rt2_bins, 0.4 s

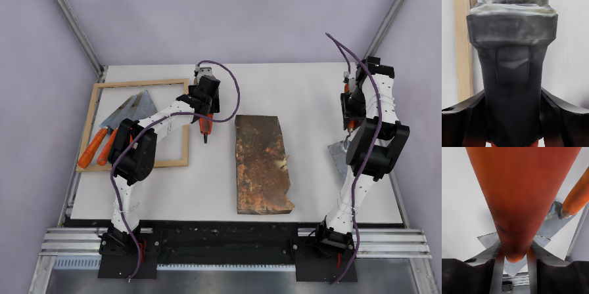R 396 -429 108, 11 -9 -99, -5 -100 8, 26. L 503 82 83, 76 4 -65, 5 -100 0, 54. Camera -142 -19 964, 46 4 -88, 2 -100 -3

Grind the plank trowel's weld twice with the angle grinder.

0 132 122 124 127 128 128 255 128 128 128 128 128 128 214
